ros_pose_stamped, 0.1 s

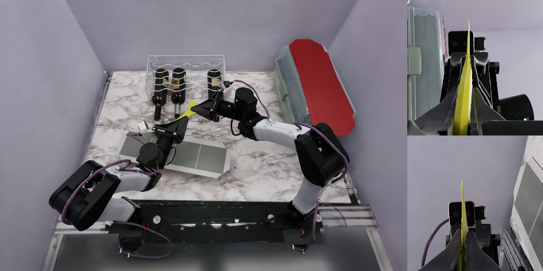R 361 68 225, 42 90 -7, 12 -13 -98, 4. L 315 111 214, 94 -31 15, -12 12 99, 7. Camera -110 43 852, 49 -1 -87, -1 -100 0
right_pose: {position: {x: 0.3606, y: 0.0681, z: 0.2255}, orientation: {x: -0.724, y: 0.101, z: -0.202, w: 0.651}}
right_gripper: {position: 0.0036}
left_pose: {position: {x: 0.3152, y: 0.1110, z: 0.2141}, orientation: {x: 0.511, y: 0.403, z: 0.421, w: 0.631}}
left_gripper: {position: 0.0072}

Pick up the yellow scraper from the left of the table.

right_pose: {position: {x: 0.3605, y: 0.0685, z: 0.2233}, orientation: {x: -0.726, y: 0.101, z: -0.203, w: 0.650}}
right_gripper: {position: 0.0000}
left_gripper: {position: 0.0000}
